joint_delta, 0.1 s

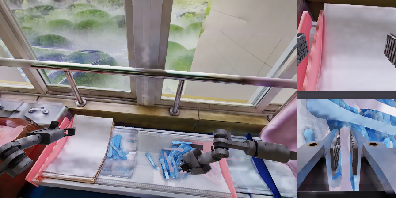R joints -63 71 30 -106 28 68 -42, 361 -181 35, 22 22 -95, 82 49 30, 11. L joints 94 90 -74 -112 12 60 -38, 481 439 161, 72 0 -69, 0 -100 -1, 81. Torso joints 205. Base. Camera 58 4 808, 72 1 -69, 4 -100 3

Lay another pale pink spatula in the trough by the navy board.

R500500500491501508503499 B500500500
